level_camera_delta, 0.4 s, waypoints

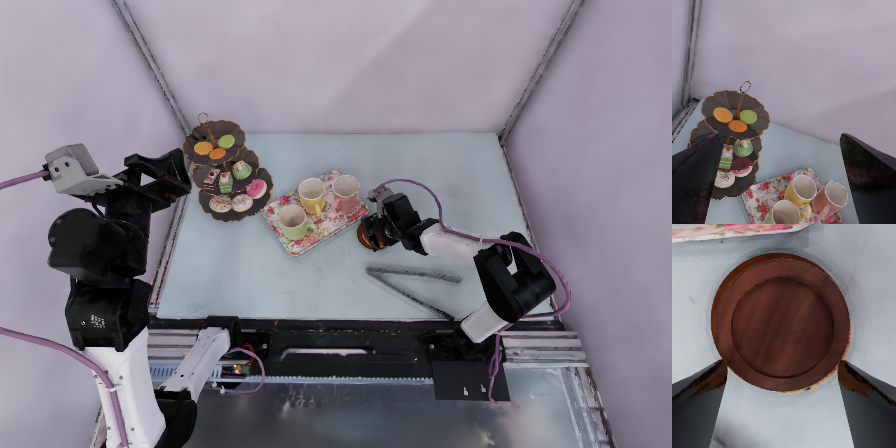R 119 903 495, -33 75 58, 87 0 49, 78. L -313 429 373, -14 -13 98, 93 -35 9, 84. Camera 951, -2 86 51, 100 2 0

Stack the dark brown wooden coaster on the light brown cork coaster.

R499505500500500500497 L495475489511497499501
